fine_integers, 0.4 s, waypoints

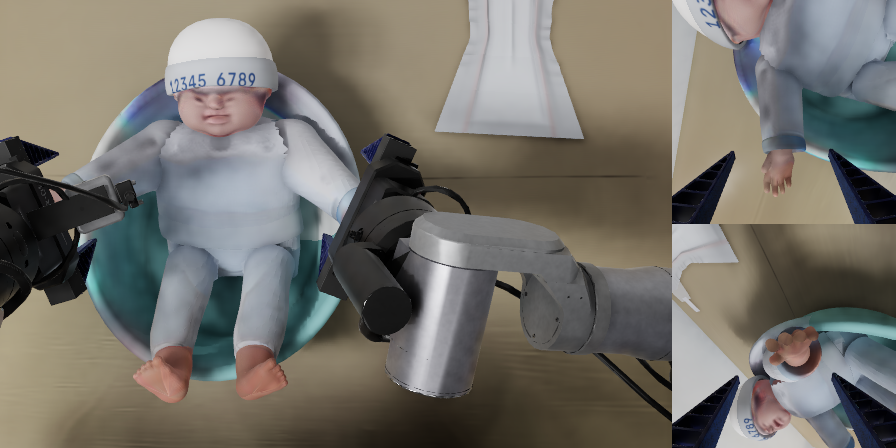R 404 0 189, 49 12 -86, -79 47 -39, 94. L 423 284 188, 49 -23 -84, -86 -27 -43, 95. Camera 181 30 1032, 23 -2 -97, -7 -100 0
40403,-10,18944,-13865,22304,-2192,9414,42271,28352,18774,-22559,18019,-8286,9511

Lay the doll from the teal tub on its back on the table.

43252,904,13940,-13820,22424,-2408,9396,45740,26891,13384,-22464,18231,-8451,9448
